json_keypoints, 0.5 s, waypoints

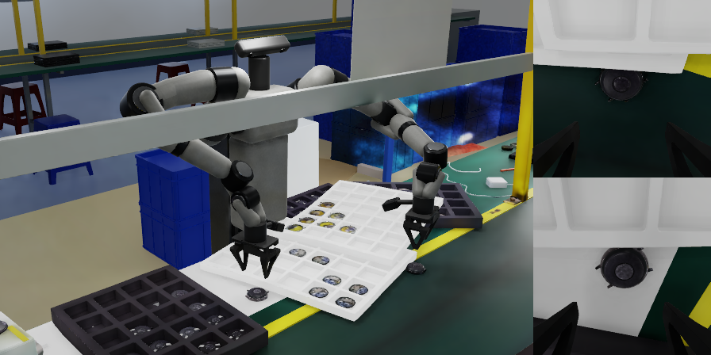R 260 -226 80, -1 0 -100, 97 24 -1, 67. L 461 206 91, 0 1 -100, -27 96 1, 67. Base. Camera 1288 -1142 833, -69 64 -34, 68 73 0
{"right": {"points": [261.7, -226.0, 199.7, 218.3, -236.1, 80.1, 302.6, -215.4, 79.3]}, "left": {"points": [460.3, 204.5, 211.3, 448.7, 247.8, 91.7, 472.6, 163.9, 90.8]}, "base": [0.0, 0.0, 0.000]}

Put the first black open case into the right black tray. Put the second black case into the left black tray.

{"right": {"points": [261.0, -224.2, 159.5, 216.0, -233.4, 40.2, 301.7, -212.8, 38.9]}, "left": {"points": [458.5, 204.1, 165.3, 447.7, 247.6, 45.7, 469.9, 162.7, 45.0]}}
